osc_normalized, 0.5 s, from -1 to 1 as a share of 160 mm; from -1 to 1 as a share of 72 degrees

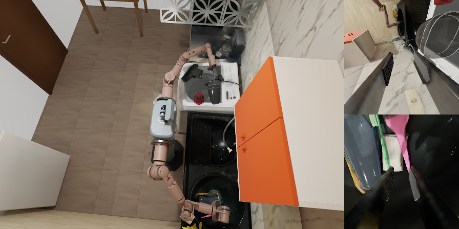R 467 -637 -53, -15 -17 -97, 4 -98 17, 28. L 437 577 291, 28 -93 -22, 9 25 -96, 39. Camera 112 -526 1826, -4 39 -92, 100 9 0

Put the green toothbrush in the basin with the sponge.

[0.013, 0.001, 0.486, 0.000, -0.001, 0.000, 0.31, 0.000, 0.000, 0.000, 0.000, 0.000, 0.000, 0.02]
